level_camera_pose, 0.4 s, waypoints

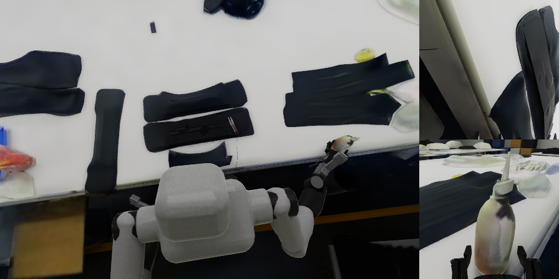R 651 1138 277, 66 17 73, 74 0 -67, 70. L -183 1151 99, 20 61 76, 15 -79 60, 52. Camera 1182, -1 96 27, 100 1 0
R663784319566517573574500433070 L454788275520561576515421560052

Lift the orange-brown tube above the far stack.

R666785323566517573574500433028 L454788275520561577515421559053
